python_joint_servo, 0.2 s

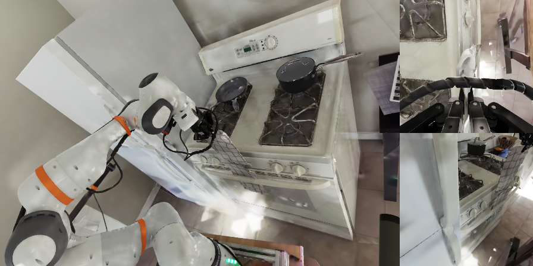R joints -40 -43 27 -145 20 115 76, 391 -59 218, 16 -4 -99, -97 20 -17, 6. Camera -97 -489 735, 58 57 -59, 26 -81 -53
arm.servo_j([-0.698, -0.743, 0.465, -2.530, 0.341, 2.000, 1.333])
arm.gripper.move(0.006)

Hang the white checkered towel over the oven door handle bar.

arm.servo_j([-0.694, -0.724, 0.471, -2.517, 0.348, 2.007, 1.329])
arm.gripper.move(0.000)
